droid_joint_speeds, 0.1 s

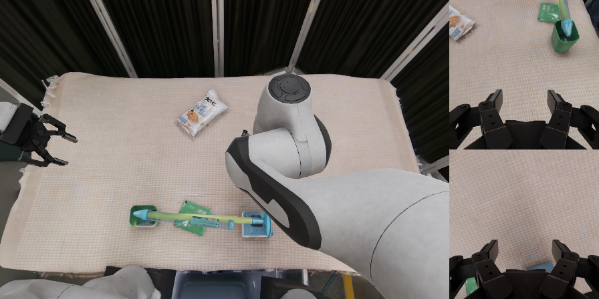R joints 24 -8 -3 -147 -1 140 -9, 414 -89 177, 2 0 -100, -24 -97 0, 72. L joints -2 1 45 -133 -24 107 104, 349 459 193, -2 -54 -84, -100 4 0, 60. Camera 146 -15 848, 37 5 -93, 13 -99 0

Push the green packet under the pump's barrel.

[-0.12, -0.03, -0.11, 0.05, -0.03, -0.08, -0.20, 0.16, 0.00, 0.00, 0.00, 0.00, 0.00, 0.00, 0.00, 0.29]
